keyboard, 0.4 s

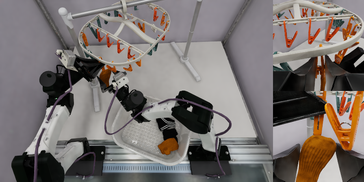R -166 574 417, -58 -40 71, 78 -2 62, 63. L -175 500 425, 77 -20 61, 62 -1 -78, 15. Camera 856, -4 87 49, 100 4 0

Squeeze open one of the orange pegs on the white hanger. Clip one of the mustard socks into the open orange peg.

R> a1 r1 x16 L> x15
